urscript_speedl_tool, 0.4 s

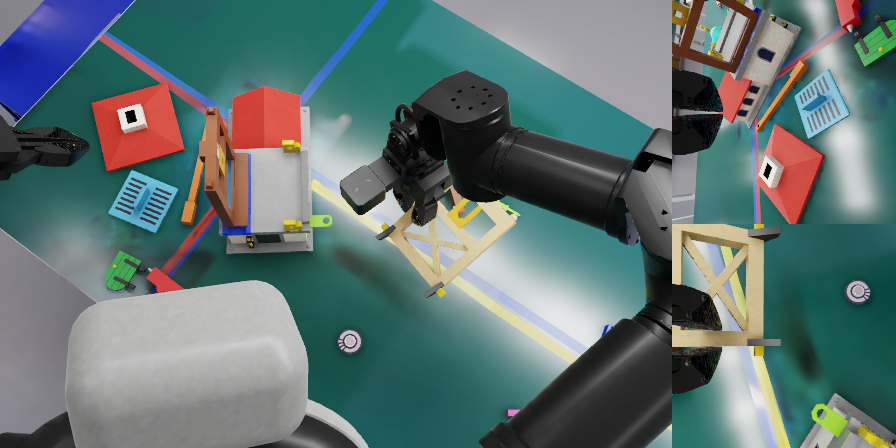R 122 991 319, 2 99 -14, -59 12 80, 16. L -388 921 404, 61 73 32, -58 14 80, 0. Camera 1114, 0 96 29, 100 0 0

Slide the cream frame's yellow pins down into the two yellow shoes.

speedl(in_tool([0.027, 0.101, -0.043, -0.06, -0.13, 0.38]), a=5) # right
rq_move(255) # right
speedl(in_tool([0.000, 0.000, 0.000, 0.00, 0.00, 0.00]), a=5) # left
rq_move(255) # left
